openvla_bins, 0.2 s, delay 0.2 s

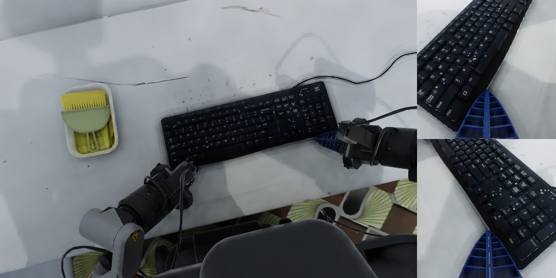R 288 2 920, -67 -10 73, 31 -94 16, 0. L -39 82 909, 55 -38 75, 68 72 -13, 0. Camera 924, 0 -16 -99

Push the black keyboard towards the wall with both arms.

122 107 131 126 133 130 0 123 106 131 120 119 125 0
